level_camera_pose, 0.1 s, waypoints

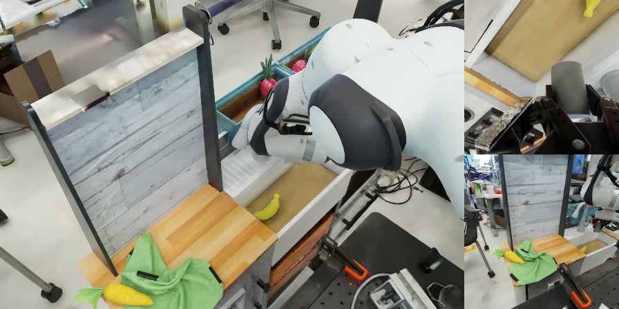R 177 839 735, 0 95 32, -100 0 2, 41. Camera 910, 0 76 65, 100 0 0
R544710434500595532400500502041

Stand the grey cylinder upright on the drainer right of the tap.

R544710445488588547401495484000
